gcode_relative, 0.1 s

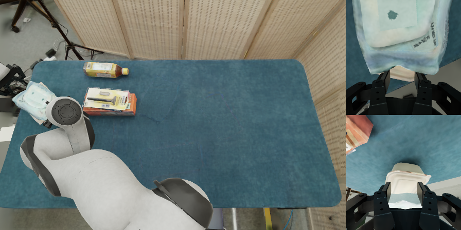R 522 458 138, 29 58 -76, -89 46 1, 42. L 619 646 138, 3 2 -100, -89 45 -1, 40. Camera 246 -19 852, 37 2 -93, 6 -100 0

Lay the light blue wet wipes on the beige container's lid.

T1 G91 G1 X-0.2 Y10.8 Z-10.7 A0.5 B-0.2 C-1.1 S42.2
T2 G91 G1 X3.9 Y8.4 Z-9.1 A0.2 B0.1 C-1.4 S40.3
